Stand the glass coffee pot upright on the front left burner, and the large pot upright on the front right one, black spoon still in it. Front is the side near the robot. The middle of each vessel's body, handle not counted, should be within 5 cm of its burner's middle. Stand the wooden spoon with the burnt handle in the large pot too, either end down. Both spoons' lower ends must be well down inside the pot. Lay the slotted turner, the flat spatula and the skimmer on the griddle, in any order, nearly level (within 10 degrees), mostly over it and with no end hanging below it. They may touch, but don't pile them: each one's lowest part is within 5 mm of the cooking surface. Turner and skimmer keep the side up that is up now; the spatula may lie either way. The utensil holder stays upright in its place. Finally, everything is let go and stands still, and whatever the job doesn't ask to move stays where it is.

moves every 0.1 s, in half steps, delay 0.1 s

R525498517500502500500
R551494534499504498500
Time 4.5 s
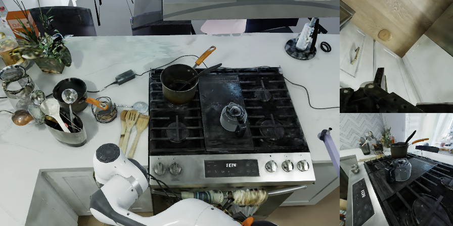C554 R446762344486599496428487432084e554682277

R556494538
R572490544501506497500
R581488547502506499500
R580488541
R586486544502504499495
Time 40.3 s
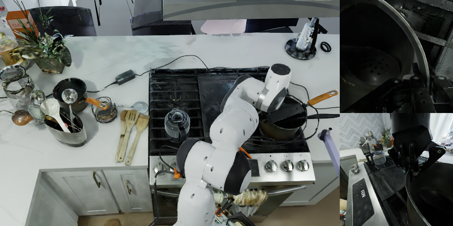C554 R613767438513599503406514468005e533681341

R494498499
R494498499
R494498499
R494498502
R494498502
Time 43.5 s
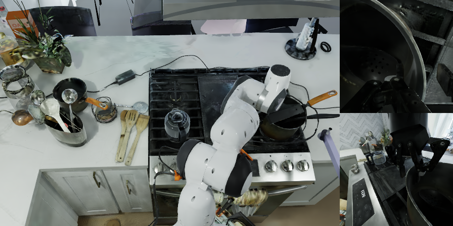C554 R612767438513599504406514468041e533680339

R469406496
R447392496
R422416494502502506500
R405444490503506508500
R412474490503506508500
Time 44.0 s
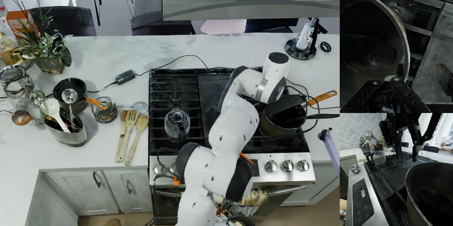C554 R606752438514599503406514469041e532678335

R408494491503506508500
R401508488501506509500
R405512486501504509500
R399510485503504508500
R396508484503504508500
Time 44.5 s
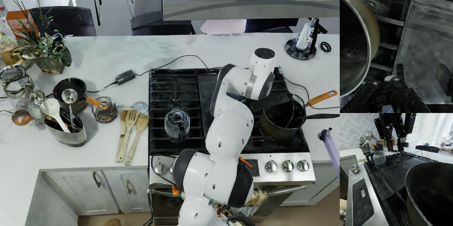C554 R591750439511599502404512474041e531676330

R404506484503504508500
R398506483504504509500
R395508483504504509500
R405508483503504508500
R400506482503504508500
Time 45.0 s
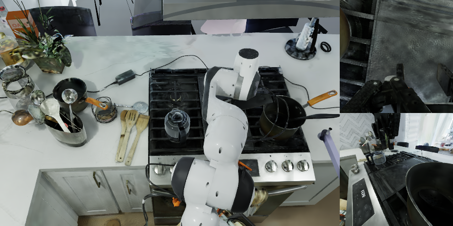C554 R575751439509600501403509478041e530675325

R398506483503504508500
R407506482503504508500
R403506483503504508500
R400506482503504508500
R407506482502504506500
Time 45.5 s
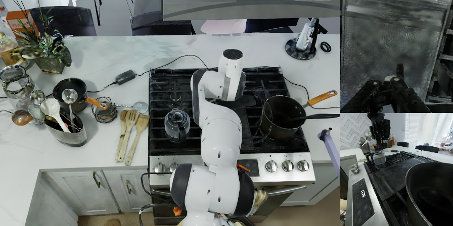C554 R559752439506600501402506482041e530674321

R404506482502504506500
R401506481503504508500
R409506481503504508500
R404506482503504508500
R400506482503506508500
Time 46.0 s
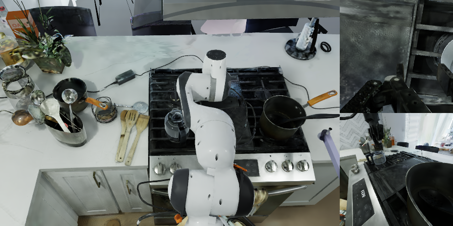C554 R543753438504600501401504485041e529673319

R405506483503504508500
R401506484502504511500
R397508486502506511500
R405506486502506511500
R400506486503506512500
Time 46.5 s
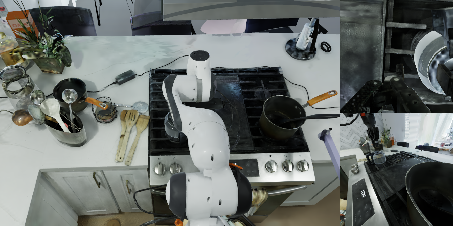C554 R528754438502600500401502489041e527673318

R396508487503506512500
R403508487503506512500
R400508489503506512500
R396508491503506512500
R405508493505506511500
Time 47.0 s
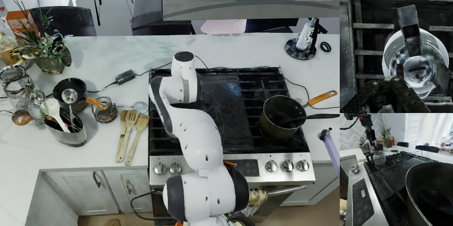C554 R512754436499600499400499493041e526673318

R401510495505506511500
R398512498505506511500
R406514499504506509500
R402514500502506511500
R398514502502508511500
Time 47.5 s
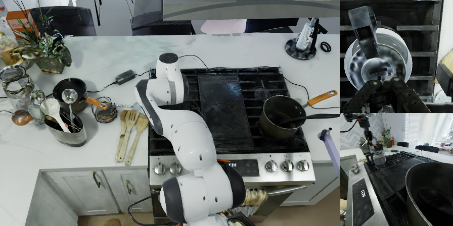C554 R496755435496600500400496496041e523673318

R407512504502508511500
R403512506504508509500
R397512508504508509500
R405510508504506509500
R402518507502506511496
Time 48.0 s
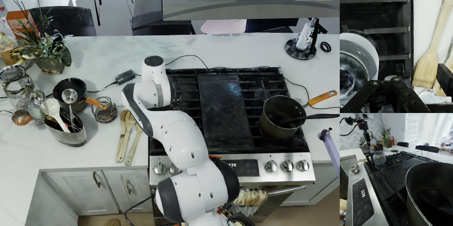C554 R480757434493600500400493501041e520674320

R400526508502508511500
R410528509502508511500
R411540510502508511500
R413550509500510512500
R422548508500508512500
